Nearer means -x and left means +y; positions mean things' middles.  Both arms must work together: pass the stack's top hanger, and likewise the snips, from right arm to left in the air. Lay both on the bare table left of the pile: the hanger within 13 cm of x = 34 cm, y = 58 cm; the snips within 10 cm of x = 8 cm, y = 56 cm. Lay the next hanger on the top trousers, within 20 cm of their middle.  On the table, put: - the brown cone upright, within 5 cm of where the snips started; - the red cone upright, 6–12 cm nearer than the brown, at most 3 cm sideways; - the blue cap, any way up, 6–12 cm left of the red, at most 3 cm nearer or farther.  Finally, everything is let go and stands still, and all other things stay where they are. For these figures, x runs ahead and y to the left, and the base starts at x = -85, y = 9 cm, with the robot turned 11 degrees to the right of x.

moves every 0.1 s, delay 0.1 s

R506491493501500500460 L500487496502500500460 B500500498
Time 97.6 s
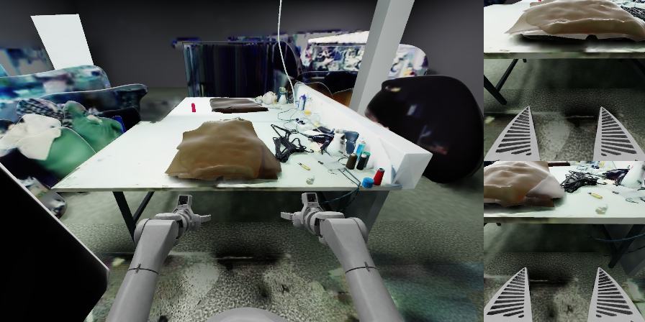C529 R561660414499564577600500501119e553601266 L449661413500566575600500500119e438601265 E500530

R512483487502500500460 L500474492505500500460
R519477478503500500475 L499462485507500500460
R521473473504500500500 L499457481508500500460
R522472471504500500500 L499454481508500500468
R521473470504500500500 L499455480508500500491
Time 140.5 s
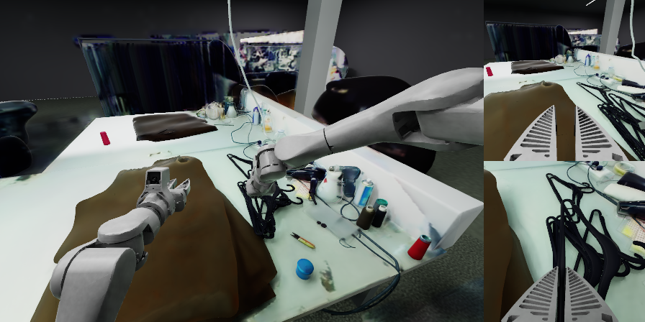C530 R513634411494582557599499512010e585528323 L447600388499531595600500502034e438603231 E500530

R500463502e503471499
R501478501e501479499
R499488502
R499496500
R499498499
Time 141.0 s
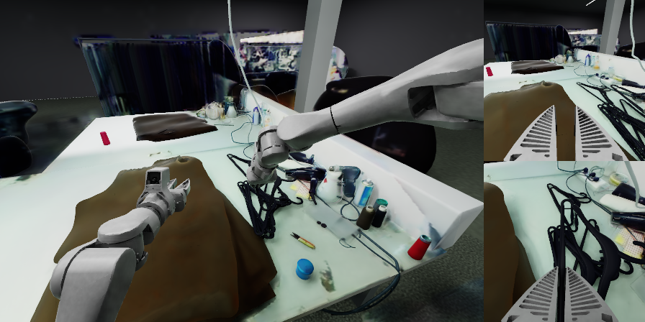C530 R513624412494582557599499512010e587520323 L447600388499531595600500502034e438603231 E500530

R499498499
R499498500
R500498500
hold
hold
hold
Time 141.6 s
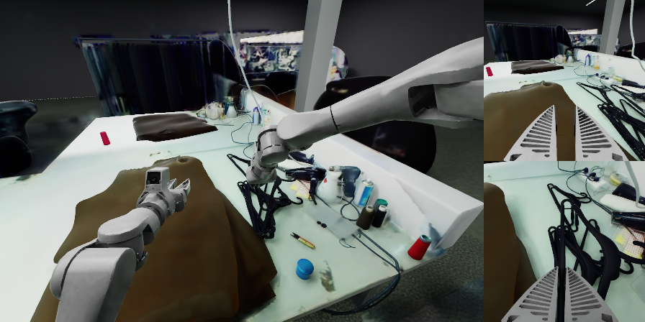C530 R513623412494582557599499512010e587520323 L447600388499531595600500502034e438603231 E500530

hold
L499501499e498499497
L495505497500503502500e489497492
L490509494500507505500e475492485
L487512490500512507500e463486479
L485512486500515510500e454480475
L486510480500518512500e448472473
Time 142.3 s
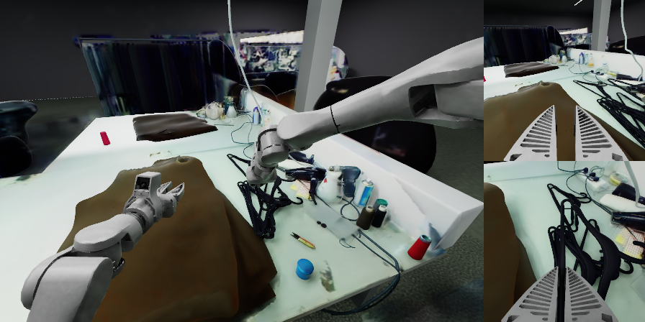C530 R513623412494582557599499512010e587519323 L443602386505531595600505493034e430601226 E500530

L490505475499522513500e445464474
L494499469498525515500e444456478
L500493464498527516500e447450482
L507489460498528516500e451447487
L513487458497529516500e457446493
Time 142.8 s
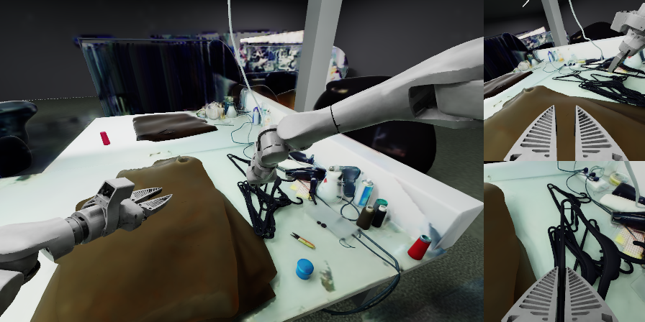C530 R513623412494582557599499512010e587519323 L438601373533537587586527457034e404582214 E500530

L517486457496528515500e464448499
L517487459497526514500e471453503
L516489463497522512500e478460504
L513492471497517509500e485470505
L509496482498511505500e491482505
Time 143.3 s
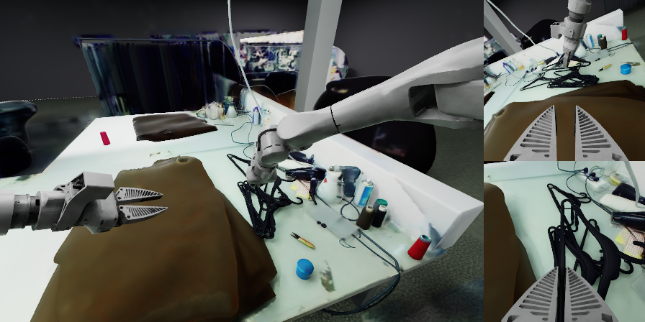C530 R513623412494582557599499512010e587519323 L445593352557553563547541422034e387558213 E500530

L504499492499505502500e496492502
L501500497
hold
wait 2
R497499501501499501491e500500500
R489496501502496501491e500501500
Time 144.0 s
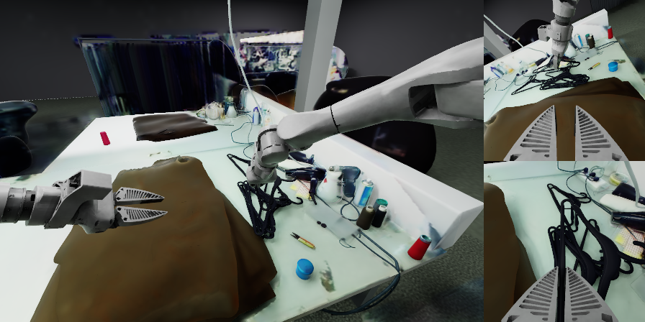C530 R513623412494582557599500512010e587519323 L447592349560556558540541418034e385554214 E500530

R478492502503492502491e500501500
R465488501504488503491e499502500
R456486498505484504491e500502500
R448484493506480504491e500503500
R443482488507477504491e501503500
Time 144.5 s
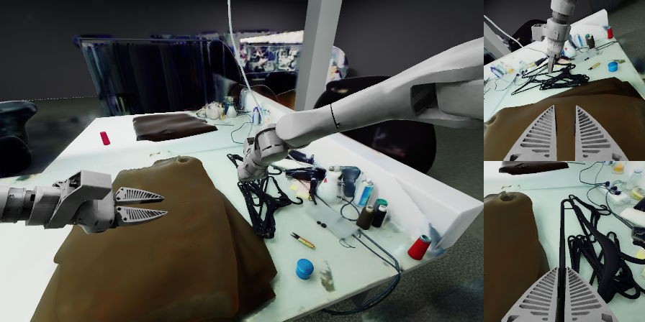C530 R498617412478577560595503530010e587520323 L447592349560556558540541418034e385554214 E500530

R439480481507474504491e501504500
R438478474507473503491e501504500
R440478466508472502491e501504500
R443480459508470501491e501503500
R449482453508469500491e501503500
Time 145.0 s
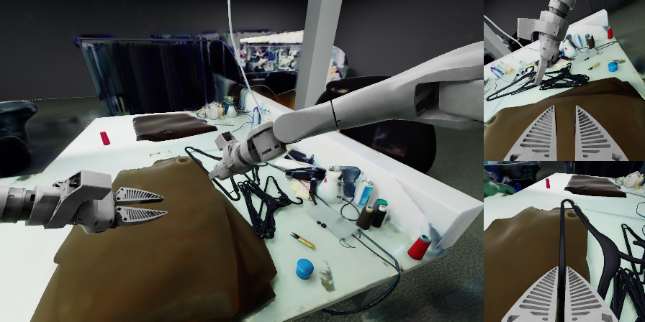C530 R468605400447566553571501571010e587521323 L447592349560556558540541418034e385554214 E500530

R457485450508469498491e501504500
R466489448509470496491e501504500
R475493448509472495491e501504500
R484497450509473493491e501504499
R492501456509474492491e501504500
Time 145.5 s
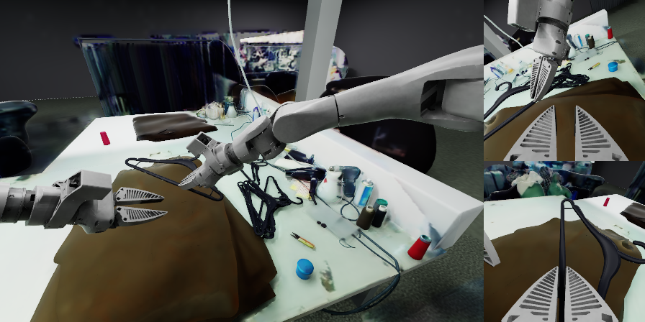C530 R450597375428563529524484596010e588522323 L447592349560556558540541418034e385554214 E500530

R500504463509477491491e501503500
R506505469509479490491e501503499
R511506476509482489491e501503499
R515507484509485490491e502503499
R516506490509487490491e502503499
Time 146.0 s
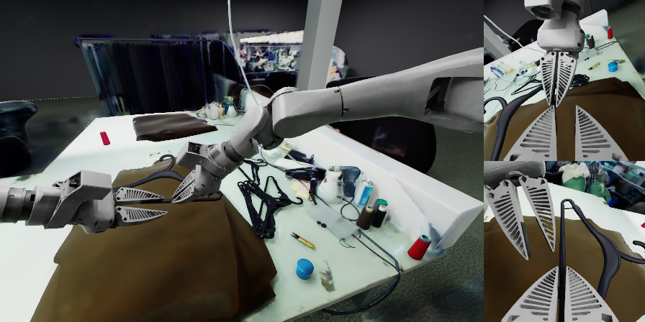C530 R451598360430570513486469594010e588522323 L447592349560556558540541418034e385554214 E500530

R516504495508489491491e501503499
R516504498507491492491e501502500
R515503501507493493491e501502500
R512501503506495494491e500502500
R509501503504497495491e499502500
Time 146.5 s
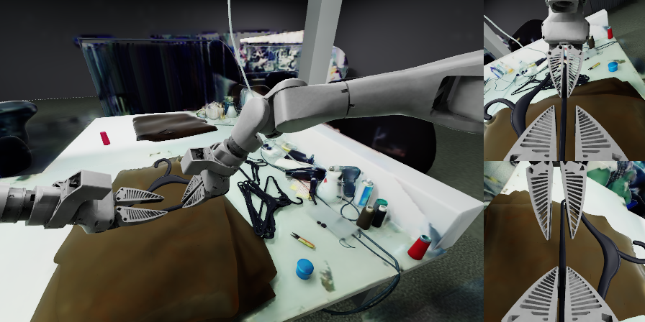C530 R459599358439578512464459584010e589523322 L447592349560556558540541418034e385554214 E500530

R505501502502499497491e499502500
R502501501e500502500
hold
hold
hold
hold
